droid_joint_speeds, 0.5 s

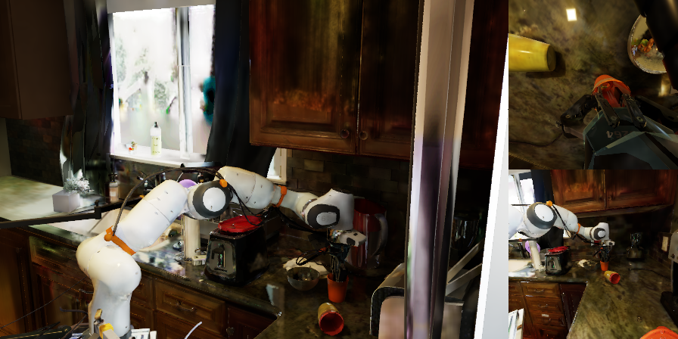R joints 32 51 -25 -65 21 112 10, 733 224 57, -1 0 -100, 4 100 0, 35. Camera 224 -1252 810, 14 97 -22, 99 -14 0

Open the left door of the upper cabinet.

[0.05, -0.17, -0.05, 0.04, -0.08, -0.17, 0.00, 0.37]
